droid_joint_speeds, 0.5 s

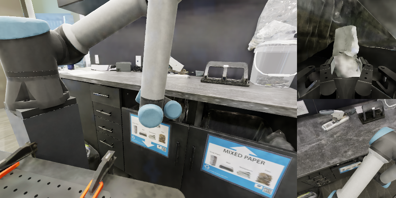R joints -241 -28 122 -158 -17 47, 519 -172 -125, 77 58 -26, -63 73 -26, 48. Camera -152 -470 150, 83 46 -32, 49 -87 2

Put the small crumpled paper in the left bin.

[0.00, 0.00, 0.01, -0.02, 0.00, 0.01, 0.90]
